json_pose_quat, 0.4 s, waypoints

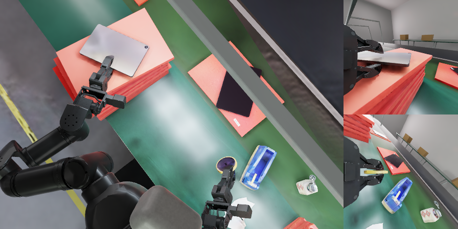R 398 -65 138, 79 35 -50, -7 -76 -64, 13. L 269 591 237, 74 52 -43, -36 -24 -90, 35. Camera 180 71 1395, 12 16 -98, 79 -61 0
{"right": {"position": [0.398, -0.065, 0.138], "rotation": [0.294, -0.848, 0.180, -0.402], "gripper": 0.013}, "left": {"position": [0.269, 0.591, 0.237], "rotation": [0.476, -0.749, 0.393, -0.242], "gripper": 0.035}}

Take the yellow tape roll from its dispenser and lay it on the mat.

{"right": {"position": [0.375, -0.057, 0.109], "rotation": [0.368, -0.820, 0.283, -0.336], "gripper": 0.000}, "left": {"position": [0.243, 0.572, 0.233], "rotation": [0.468, -0.754, 0.394, -0.240], "gripper": 0.036}}
